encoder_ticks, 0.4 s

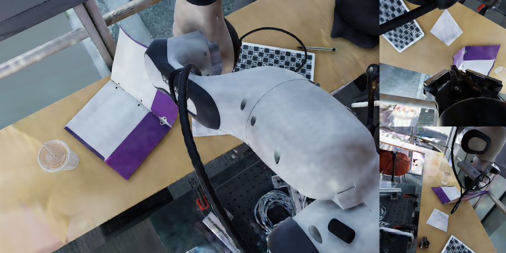R joints 22 19 -23 -112 15 133 -31, 625 21 213, 6 8 -99, -36 93 5, 2. Camera 298 184 989, 22 -12 -97, -48 -88 0
2295,2260,1791,769,2223,3563,1698,2

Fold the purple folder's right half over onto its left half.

2504,2138,1773,646,1855,3602,2130,42
